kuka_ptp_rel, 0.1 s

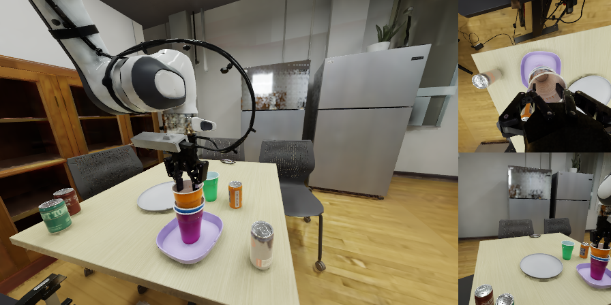R joints -11 5 0 -146 0 151 -1, 446 -82 172, -1 1 -100, 19 98 0, 54. Camera 101 -292 388, 94 22 -27, 22 -97 -3

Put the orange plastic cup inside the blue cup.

PTP_REL {A1 0.00, A2 0.62, A3 0.00, A4 0.04, A5 0.00, A6 0.57, A7 0.00}
GRIP(53.6)
